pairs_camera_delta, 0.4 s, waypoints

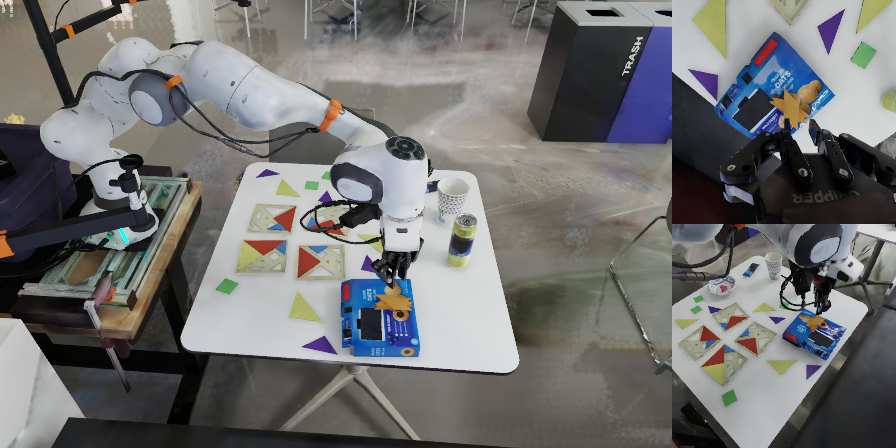R 133 121 1072, 3 74 67, 76 -46 47, 33. Camera 920, 0 -76 -65

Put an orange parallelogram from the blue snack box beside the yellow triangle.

position x=+1 y=+12 z=+4 rotation rx=-1.6 ry=-1.5 rz=+1.4 grip=+1
